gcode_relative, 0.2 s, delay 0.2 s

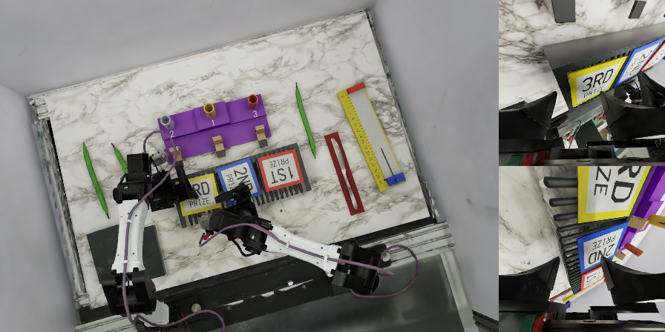R 278 -14 83, 46 15 -87, 88 3 47, 89. L 332 161 82, 0 -47 -88, 3 -88 47, 89. Camera 236 -21 1342, 11 -3 -99, -27 -96 0

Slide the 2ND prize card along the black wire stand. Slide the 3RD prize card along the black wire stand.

T1 G91 G1 X1.1 Y0.7 Z-5.4 A0.2 B-0.3 C-0.1 S89.4
T2 G91 G1 X0.1 Y0.3 Z-6.6 A-0.1 B0.1 C-0.1 S89.4
